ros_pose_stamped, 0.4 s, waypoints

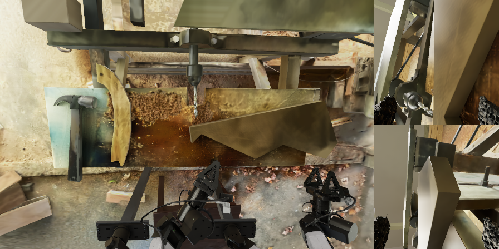R 266 -547 43, 97 -9 -23, -24 -4 -97, 82. L 322 -131 108, 75 -53 -39, -51 -9 -86, 72. Camera 579 -21 708, -19 -3 -98, 0 -100 3
right_pose: {position: {x: 0.2657, y: -0.5472, z: 0.0433}, orientation: {x: -0.547, y: 0.563, z: -0.469, w: 0.404}}
right_gripper: {position: 0.0822}
left_pose: {position: {x: 0.3223, y: -0.1306, z: 0.1084}, orientation: {x: -0.515, y: 0.657, z: -0.527, w: 0.157}}
left_gripper: {position: 0.0719}

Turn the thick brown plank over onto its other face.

right_pose: {position: {x: 0.2718, y: -0.5434, z: 0.0345}, orientation: {x: -0.524, y: 0.561, z: -0.480, w: 0.424}}
right_gripper: {position: 0.0805}
left_pose: {position: {x: 0.3281, y: -0.1511, z: 0.1013}, orientation: {x: -0.489, y: 0.656, z: -0.554, w: 0.154}}
left_gripper: {position: 0.0709}
